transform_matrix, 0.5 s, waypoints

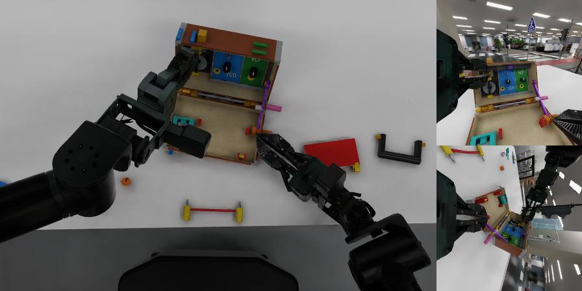R 462 -103 36, 66 68 -31, 72 -70 1, 0. L 616 44 124, 80 -42 -43, -40 15 -90, 5. Camera 303 -1 843, 17 -1 -98, 2 -100 2
right matrix: 0.209 0.719 0.663 0.462 0.229 -0.695 0.681 -0.103 0.951 0.009 -0.310 0.036; gripper: 0.000
left matrix: -0.442 -0.401 0.803 0.616 -0.896 0.150 -0.418 0.044 0.047 -0.904 -0.426 0.124; gripper: 0.005

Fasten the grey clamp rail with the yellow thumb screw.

right matrix: 0.232 0.719 0.656 0.457 0.242 -0.695 0.677 -0.108 0.942 0.002 -0.335 0.024
left matrix: -0.434 -0.403 0.806 0.615 -0.900 0.148 -0.411 0.044 0.046 -0.903 -0.427 0.124; gripper: 0.020
